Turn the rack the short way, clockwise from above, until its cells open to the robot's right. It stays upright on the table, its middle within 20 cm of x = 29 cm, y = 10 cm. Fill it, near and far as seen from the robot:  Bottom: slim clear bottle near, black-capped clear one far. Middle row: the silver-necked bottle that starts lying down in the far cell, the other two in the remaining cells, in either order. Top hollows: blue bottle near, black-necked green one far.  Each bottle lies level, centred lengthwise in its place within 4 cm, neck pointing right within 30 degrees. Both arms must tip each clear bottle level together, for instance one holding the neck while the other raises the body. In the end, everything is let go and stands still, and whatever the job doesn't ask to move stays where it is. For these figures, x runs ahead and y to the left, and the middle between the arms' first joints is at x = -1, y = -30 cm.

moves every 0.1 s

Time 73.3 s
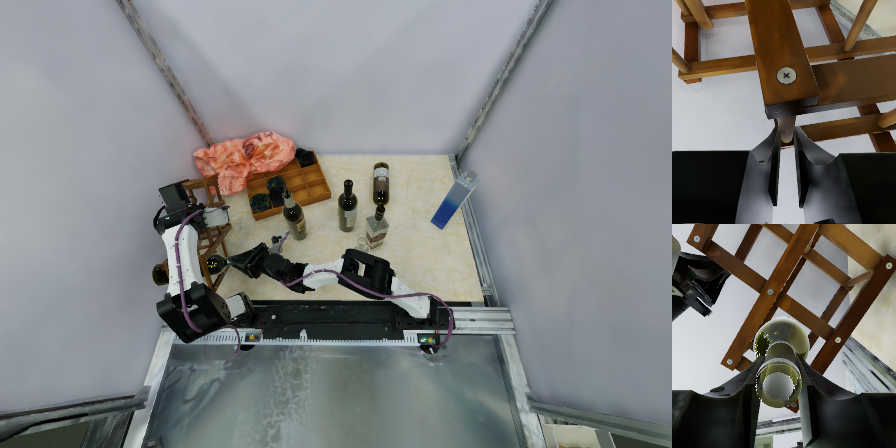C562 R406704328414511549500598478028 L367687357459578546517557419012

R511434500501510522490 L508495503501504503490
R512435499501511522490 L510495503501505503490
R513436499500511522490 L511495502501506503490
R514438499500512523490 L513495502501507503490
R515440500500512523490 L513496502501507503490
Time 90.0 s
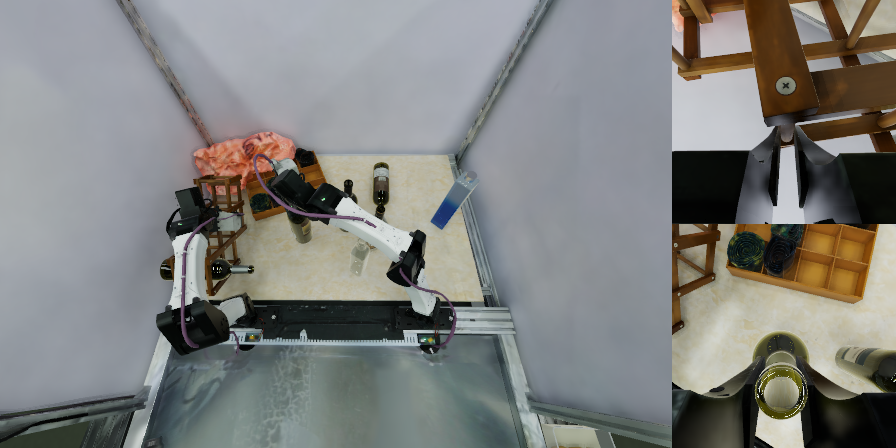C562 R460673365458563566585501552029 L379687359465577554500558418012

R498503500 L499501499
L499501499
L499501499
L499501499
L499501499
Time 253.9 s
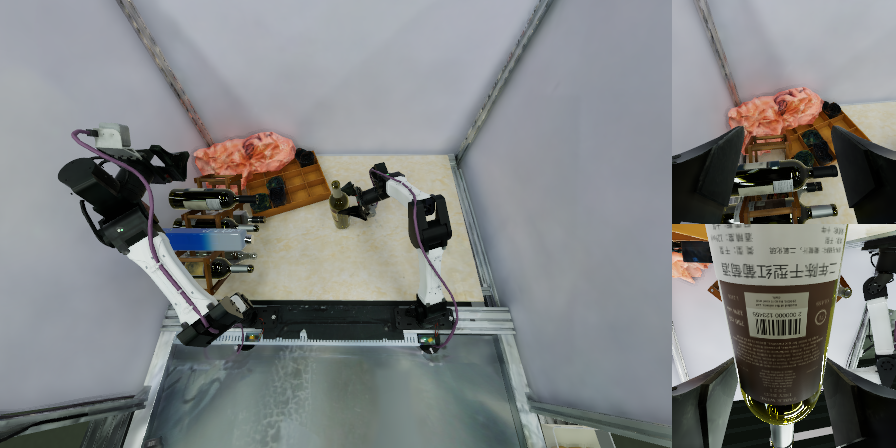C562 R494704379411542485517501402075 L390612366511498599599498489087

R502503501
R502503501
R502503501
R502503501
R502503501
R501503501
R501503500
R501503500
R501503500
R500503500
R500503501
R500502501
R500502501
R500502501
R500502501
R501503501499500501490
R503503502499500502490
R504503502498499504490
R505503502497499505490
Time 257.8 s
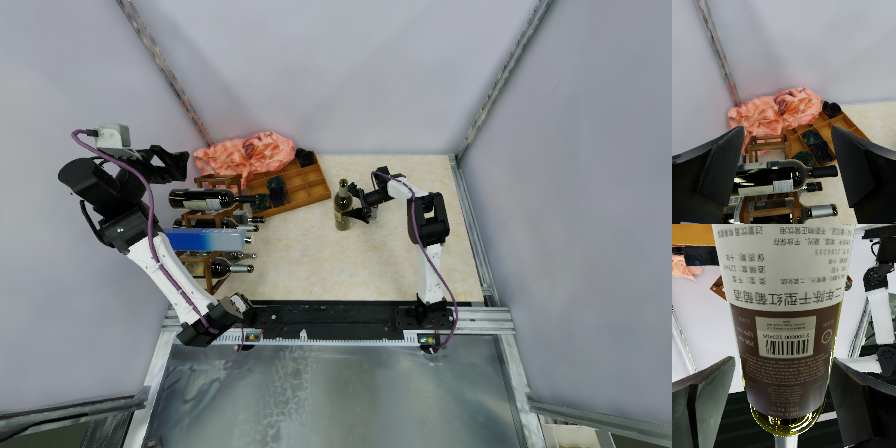C562 R497708380408535482518496402087 L390612366511498599599498489087

R501498499
R501498499
R501498499
R501498499
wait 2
R501503500
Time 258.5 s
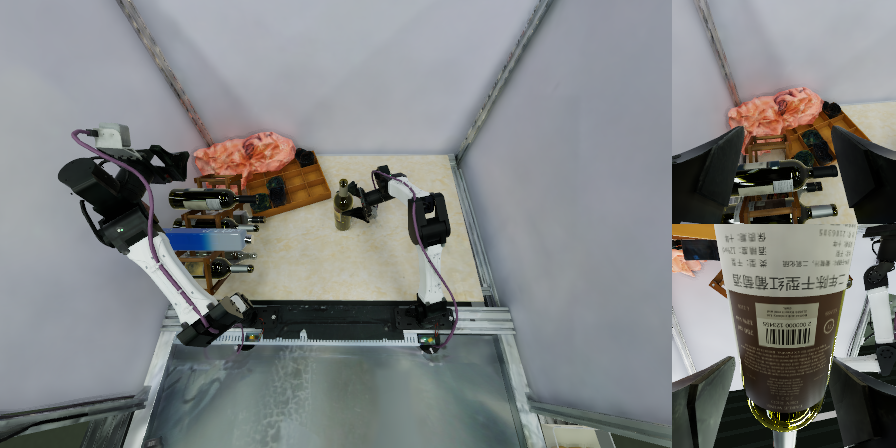C562 R497706380408535483518498402087 L390612366511498599599498489087

R500504500
R500504500
R508501500
R516498499498499499500
R527494500
R533489501499498499500
R533493503502497498500
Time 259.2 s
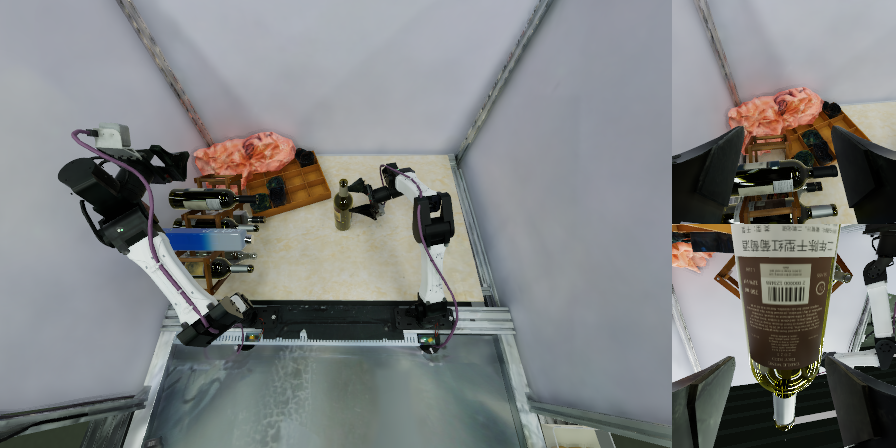C562 R505701382408536485516499401087 L390612366511498599599498489087

R531500503502496497500
R523509499505494495500
R517514495508492493500
R513512492512491491500
R511508492515491490500
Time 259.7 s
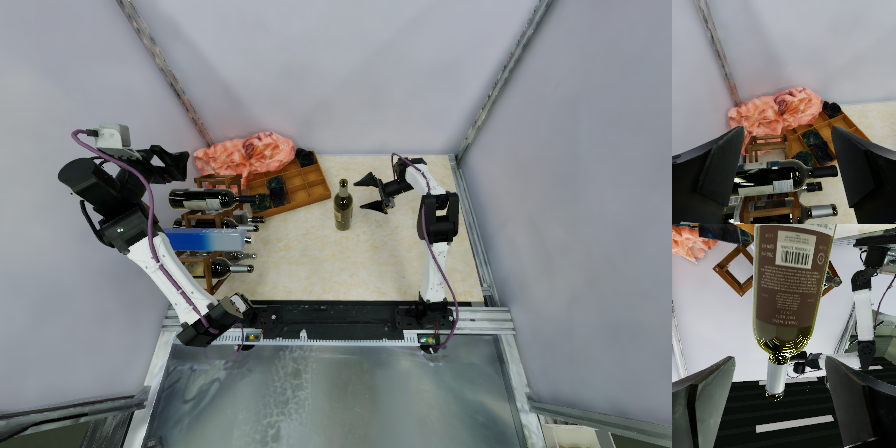C562 R513698383410541486520511403087 L390612366511498599599498489087

R511506494517491490500
R512502494519491490500
R512495494522490490500
R511490493523489490500
R511486492524489490500
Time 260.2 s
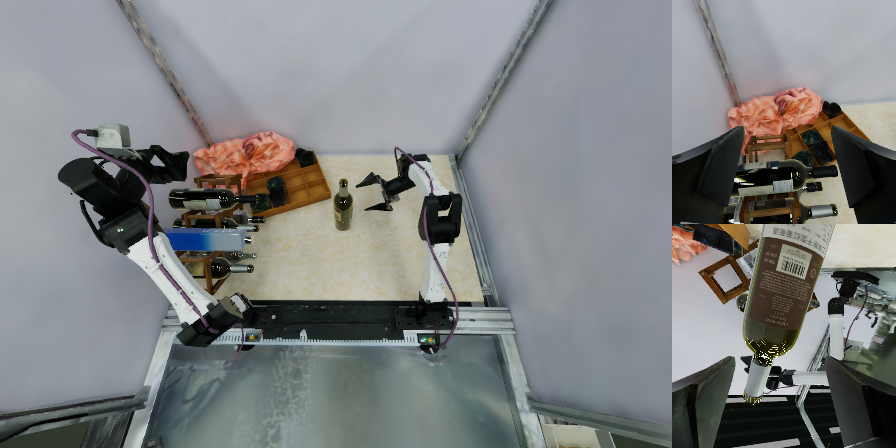C562 R517698381415551487531528409087 L390612366511498599599498489087

R510486492524488490500
R510488491524488489500
R509489491524488489500
R509489490524487488500
R507488490524486488500
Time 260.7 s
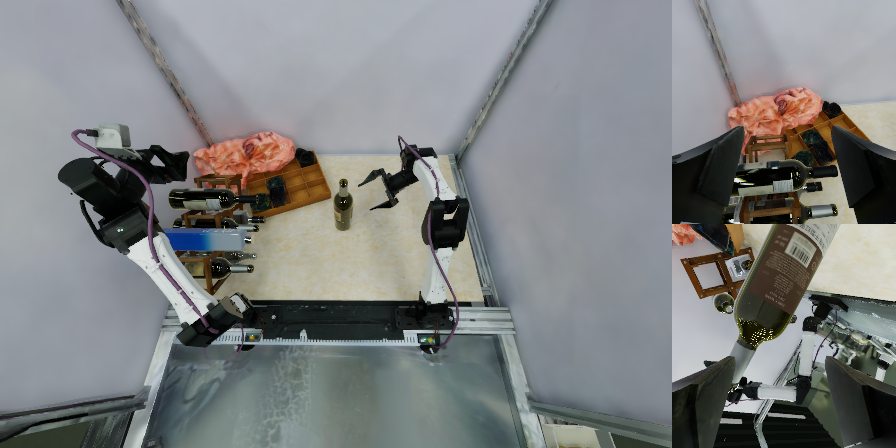C562 R520693379422562493543547423087 L390612366511498599599498489087

R506488490525486488500
R505488491525486488500
R503489490524485488500
R500489491524485488500
R499490493524485488500
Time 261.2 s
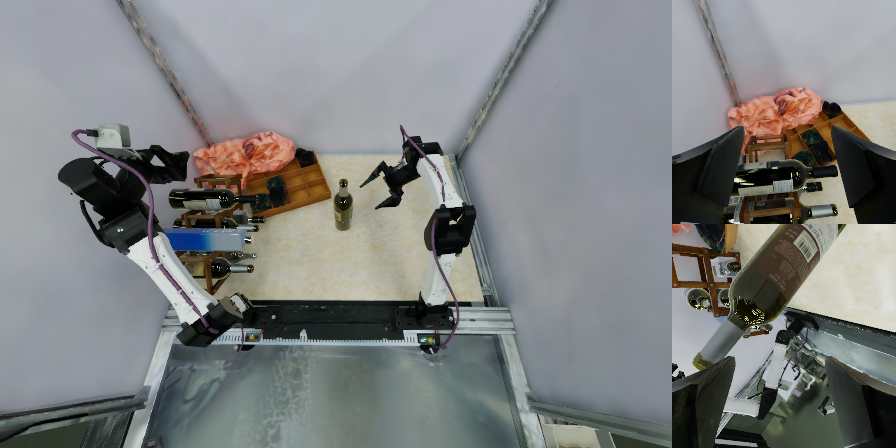C562 R523688377429570501556558441087 L390612366511498599599498489087

R499490494524485488500
R499489496525486488500
R498488497525486488500
R497488499525486488500
R496489502526486488500
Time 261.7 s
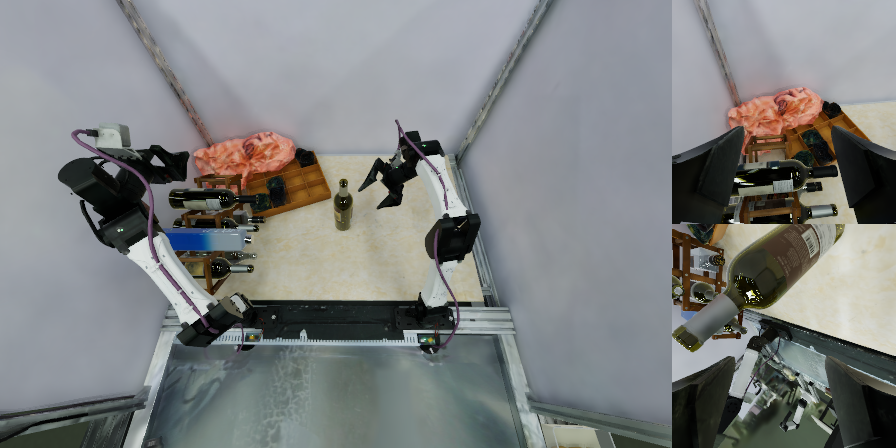C562 R522683373437577508570562465087 L390612366511498599599498489087

R495489505526487488500
R494489507527487488500
R493487508527487488500
R493487510528487488500
R492486512528488488500
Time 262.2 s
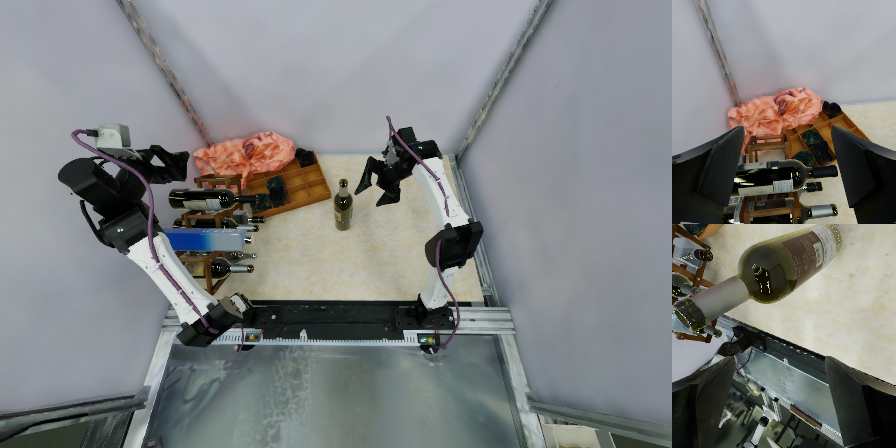C562 R520679372443581518580559489087 L390612366511498599599498489087

R491486513528488488500
R490486514528488488500
R488485516529488488500
R487484518529489488500
R487483519529489489500
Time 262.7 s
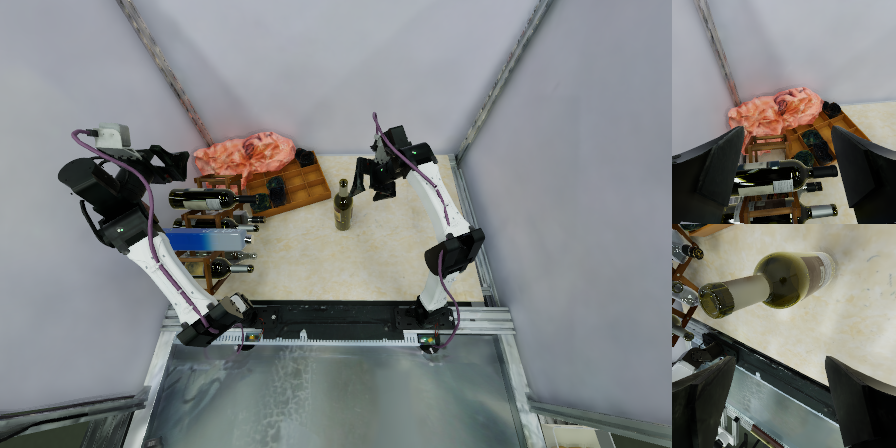C562 R516676373449581530586549514087 L390612366511498599599498489087

R487483520529490489500
R486482522530490489500
R485482522530490489500
R484483522529490489500
R484485523528490488500
